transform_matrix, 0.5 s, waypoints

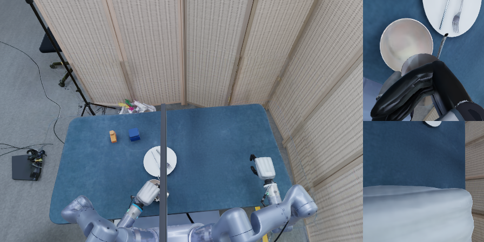R 333 -406 233, 46 47 -75, 83 8 56, 26, tips -13 100 106, -31 124 131, -29 79 78, -42 81 65, -57 77 56. L 258 93 128, 28 -31 -91, 59 -69 42, 64, tips 14 81 126, 30 136 145, 31 72 91, 42 74 73, 59 72 66. Camera -94 -32 1301, 55 -2 -83, -6 -100 -1
right matrix: -0.322 0.826 0.462 0.333 0.880 0.081 0.467 -0.406 0.349 0.557 -0.754 0.233; gripper: 0.026; thumb: -0.013 0.100 0.106; index: -0.031 0.124 0.131; middle: -0.029 0.079 0.078; ring: -0.042 0.081 0.065; little: -0.057 0.077 0.056
left matrix: 0.754 0.593 0.283 0.258 0.657 -0.687 -0.309 0.093 0.012 0.419 -0.908 0.128; gripper: 0.064; thumb: 0.014 0.081 0.126; index: 0.030 0.136 0.145; middle: 0.031 0.072 0.091; ring: 0.042 0.074 0.073; little: 0.059 0.072 0.066

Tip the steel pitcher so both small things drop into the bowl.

right matrix: -0.322 0.827 0.461 0.333 0.880 0.081 0.469 -0.406 0.350 0.556 -0.754 0.233; gripper: 0.030
left matrix: 0.750 0.613 0.249 0.254 0.658 -0.658 -0.364 0.076 -0.060 0.437 -0.897 0.117; gripper: 0.018
